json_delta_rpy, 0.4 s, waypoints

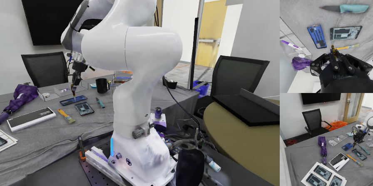R 581 20 119, 5 36 -93, -99 15 0, 18. Camera -315 224 433, 72 -58 -38, -63 -78 0

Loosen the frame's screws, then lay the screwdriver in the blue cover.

{"arm": {"position": {"x": 0.4, "y": 0.9, "z": -11.4}, "rotation": {"roll": 0.3, "pitch": -0.1, "yaw": 0.1}, "grip": 0.00}}
